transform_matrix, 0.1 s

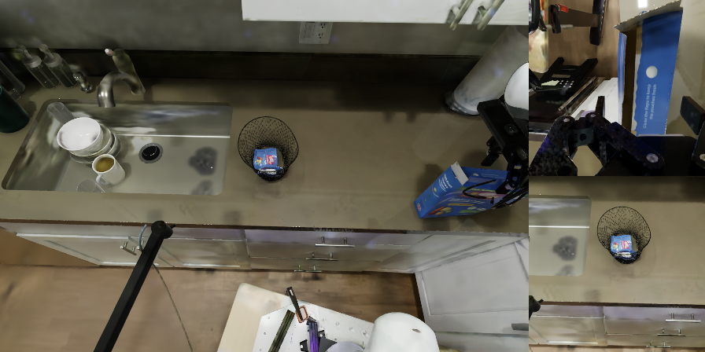R 493 -194 219, -23 -5 -97, 96 16 -23, 83. Camera 41 236 813, 45 14 -88, 29 -96 0
matrix: -0.168 0.959 -0.229 0.493 0.986 0.160 -0.052 -0.194 -0.013 -0.235 -0.972 0.219; gripper: 0.083

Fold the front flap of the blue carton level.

matrix: -0.167 0.940 -0.298 0.494 0.986 0.158 -0.053 -0.193 -0.003 -0.302 -0.953 0.224; gripper: 0.074
